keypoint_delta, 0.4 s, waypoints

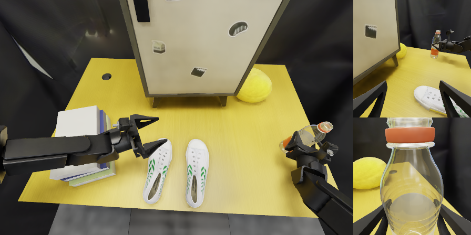R 476 533 224, 38 9 92, 93 2 -38, 62. L -51 443 209, 92 7 38, 38 -1 -93, 77. Base. Camera 651, 1 87 50, 100 -1 0

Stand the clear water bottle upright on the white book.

R502498502506501497495500501 L500500500498500504502500495 B500500500
